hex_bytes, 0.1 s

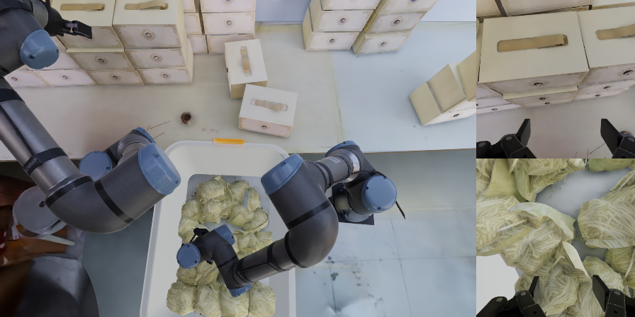R -151 1216 -37, 0 100 0, 91 0 -40, 70. L -491 676 620, 5 88 46, 99 0 -11, 87. Camera 1087, 1 95 31, 100 -1 0

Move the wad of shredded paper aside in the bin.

7F27FC7FD8017FF7D1131800800800800800800009
